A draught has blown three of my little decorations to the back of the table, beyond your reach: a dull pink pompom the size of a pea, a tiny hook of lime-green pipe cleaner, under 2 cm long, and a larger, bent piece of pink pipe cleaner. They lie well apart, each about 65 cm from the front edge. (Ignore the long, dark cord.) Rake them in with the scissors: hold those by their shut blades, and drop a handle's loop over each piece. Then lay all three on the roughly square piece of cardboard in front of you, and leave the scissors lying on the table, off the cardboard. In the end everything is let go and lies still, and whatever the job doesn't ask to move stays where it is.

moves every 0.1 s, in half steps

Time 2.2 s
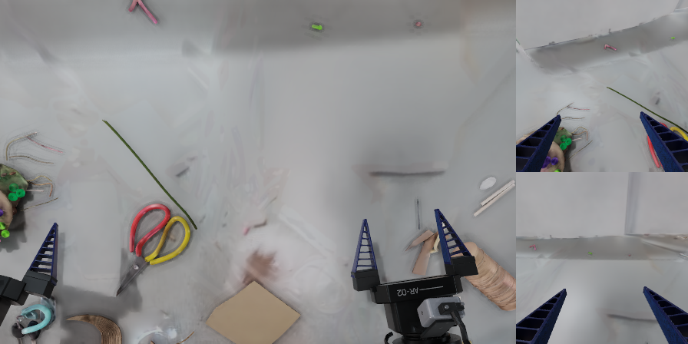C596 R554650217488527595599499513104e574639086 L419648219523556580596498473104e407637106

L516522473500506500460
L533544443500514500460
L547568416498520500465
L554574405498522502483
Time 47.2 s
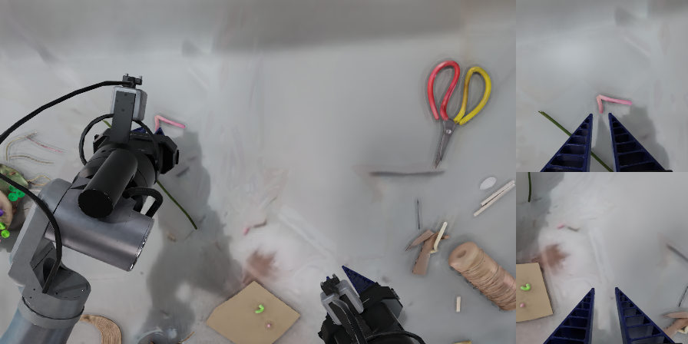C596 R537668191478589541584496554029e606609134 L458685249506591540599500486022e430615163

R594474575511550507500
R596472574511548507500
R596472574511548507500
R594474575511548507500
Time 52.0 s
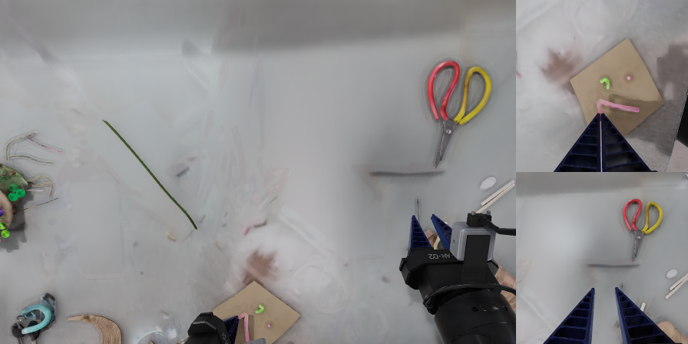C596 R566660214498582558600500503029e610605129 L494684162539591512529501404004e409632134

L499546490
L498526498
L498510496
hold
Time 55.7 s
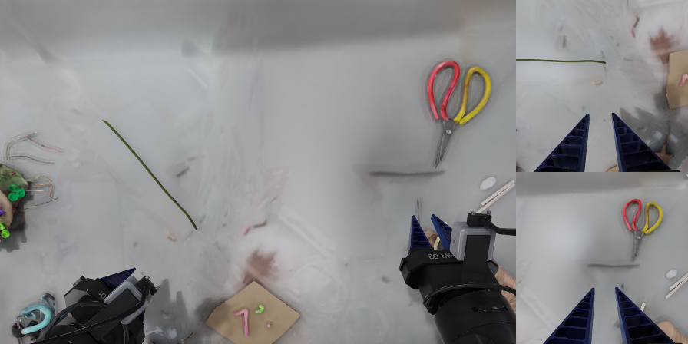C596 R566660214498582558600500503029e610605129 L456665190530591527566500425031e389614132

done
